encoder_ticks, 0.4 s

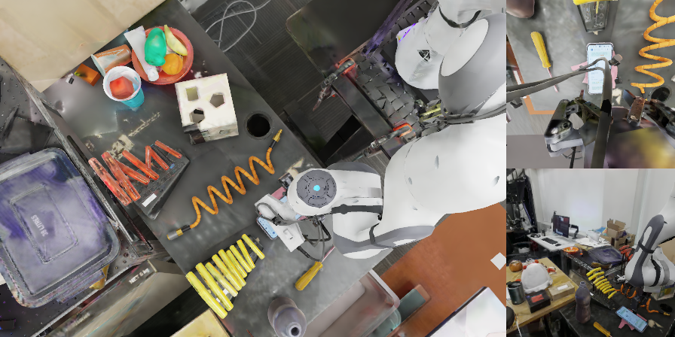R joints 37 44 -16 -132 63 167 142, 437 80 105, -1 0 -100, -1 -100 0, 84. Camera 584 72 1186, -10 -12 -99, -78 62 0
2467,2553,1863,550,2769,3953,3659,84

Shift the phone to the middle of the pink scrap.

2408,2626,1923,609,2798,3996,3615,84
